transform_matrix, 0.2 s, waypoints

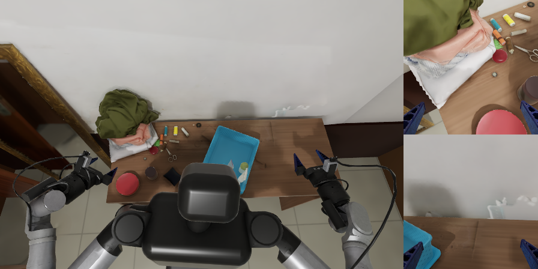R 312 -451 242, 94 25 -22, 24 -97 -7, 103. L 237 415 204, 74 -32 -59, -38 -92 1, 103. Camera -43 -9 1136, 43 1 -90, 4 -100 1
right matrix: 0.228 0.238 0.944 0.312 -0.018 -0.968 0.249 -0.451 0.974 -0.074 -0.216 0.242; gripper: 0.103
left matrix: 0.551 -0.384 0.741 0.237 -0.218 -0.923 -0.316 0.415 0.805 0.013 -0.593 0.204; gripper: 0.103

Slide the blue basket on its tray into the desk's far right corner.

right matrix: 0.239 0.160 0.958 0.360 -0.104 -0.976 0.189 -0.457 0.966 -0.144 -0.216 0.254
